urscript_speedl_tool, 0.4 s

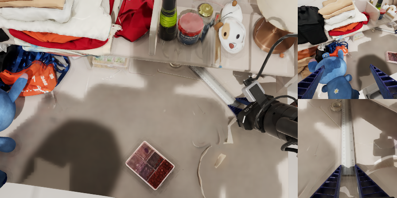R 255 866 289, -46 70 54, 77 1 64, 32. L -401 539 153, 40 58 71, 87 -2 -48, 103. Camera 882, 0 94 33, 100 0 0

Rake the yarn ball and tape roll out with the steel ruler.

speedl(in_tool([0.005, -0.001, 0.003, 0.11, 0.01, -0.13]), a=5) # right
rq_move(255) # right
speedl(in_tool([0.000, 0.000, 0.000, 0.00, 0.00, 0.00]), a=5) # left
rq_move(0) # left
